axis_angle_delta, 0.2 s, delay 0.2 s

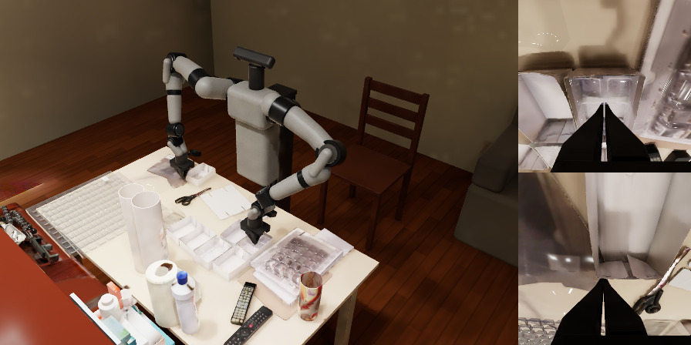R 146 -353 36, 0 -1 -100, -7 100 -1, 0. L 250 187 35, 0 0 -100, -1 100 0, 2. Base. Camera 1222 1062 1254, -62 -55 -56, -66 75 0

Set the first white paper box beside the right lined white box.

right position: 0.2 0.5 0.2; rotation: 0.90 -0.35 0.28 0.6; gripper: 1.5
left position: 0.0 0.0 0.0; rotation: 0.80 -0.59 0.06 0.1; gripper: 0.1
base: 0.0 0.0 0.0
